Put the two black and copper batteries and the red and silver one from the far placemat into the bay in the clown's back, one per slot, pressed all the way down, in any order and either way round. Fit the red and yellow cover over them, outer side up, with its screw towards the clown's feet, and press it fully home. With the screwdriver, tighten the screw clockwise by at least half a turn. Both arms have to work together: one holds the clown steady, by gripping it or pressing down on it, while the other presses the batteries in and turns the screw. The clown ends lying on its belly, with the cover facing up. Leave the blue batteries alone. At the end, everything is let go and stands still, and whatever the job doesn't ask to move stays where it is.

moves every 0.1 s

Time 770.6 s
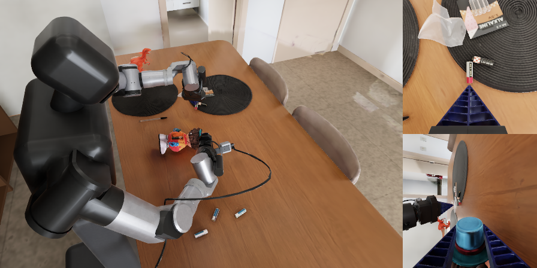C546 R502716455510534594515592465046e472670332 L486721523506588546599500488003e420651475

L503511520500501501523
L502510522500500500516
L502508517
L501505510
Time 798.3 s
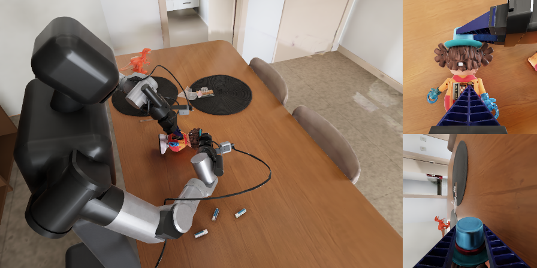C546 R502716455510534594515592465046e472670332 L473709449551586503505500400000e386650483

L487512499
L487512499
L495508500
L496509499
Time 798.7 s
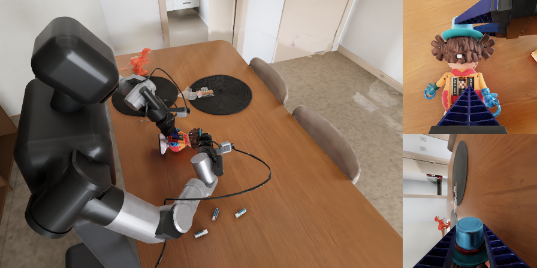C546 R502716455510534594515592465046e472670332 L470712449549587503506500400000e384651483

L497509499
L498505499
L497505499
L497505499
L497505499
L497505499
L497505499
L497505499
L497505499
L497505499
L497505499
L497505499
L497505499
L497505499
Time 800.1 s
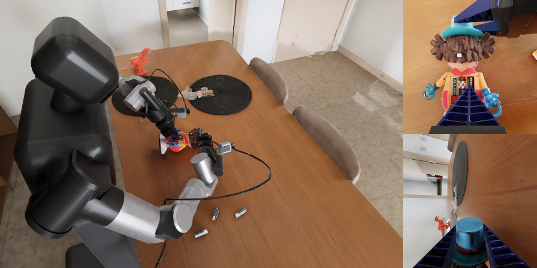C546 R502716455510534594515592465046e472670332 L470713449549587503505500400000e384651482

R500500500500500500518 L497505499
R500500500500500500518 L497505499
R501499500500500500512 L497505500
L496505500
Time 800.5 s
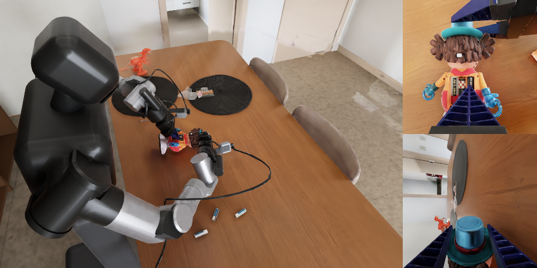C546 R501716455510534593515592465063e472670331 L470713449550587503505500400000e384651482

L496505500
L496505500
L496505500
R499495488 L496490500498500501500
R497491476 L495475499496500501500
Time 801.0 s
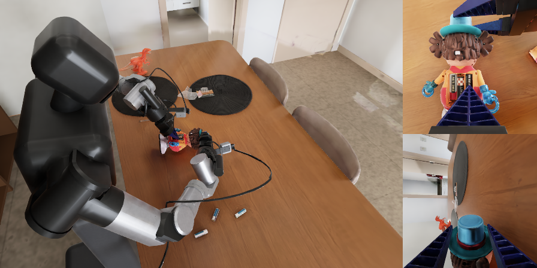C546 R502714452510534593515592465063e473669328 L469710448548588501505498400000e383649483

R496493476 L499471500
R492492475 L502479499492499497500
R493490470 L502486497485498497500
R495494477 L501493502490498498500
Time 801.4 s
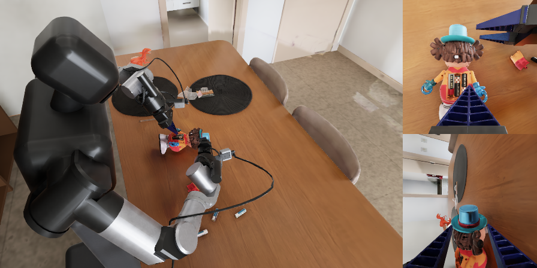C546 R501711441510534593515592465063e477667315 L469702447551585489506484401000e378642486

R493497485494498498500 L502493502489498498500
R495499490493498498500 L500495499491499499500
R496495486489496495500 L502494504490497498500
R493497480485495496500 L502490497484498498500e482498496
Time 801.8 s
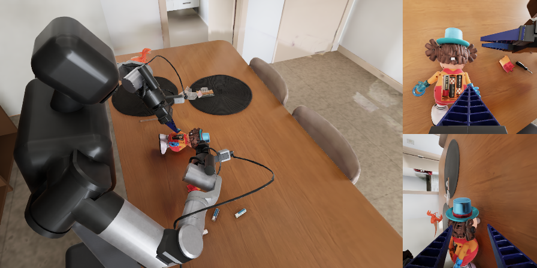C546 R498712434508547588519586452063e481662310 L470699446553581476507467406000e373640486

R496494478484495495500 L502489501482496498500
R495495478484495495500 L503488500482496497500
R495495478484495495500 L502489500482496497500
R495495478484495495500 L503489500482496497500
